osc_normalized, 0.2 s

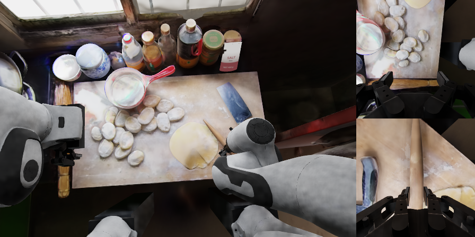R 296 -199 49, -3 1 -100, -59 81 3, 26. L 327 272 320, -1 -2 -100, -100 -2 1, 85. Camera 232 5 908, 22 -1 -98, -7 -100 0

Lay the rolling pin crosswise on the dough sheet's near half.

[-0.030, 0.132, 0.060, -0.003, 0.001, 0.223, 1.00, 0.000, 0.000, 0.000, 0.000, 0.000, 0.000, -1.00]
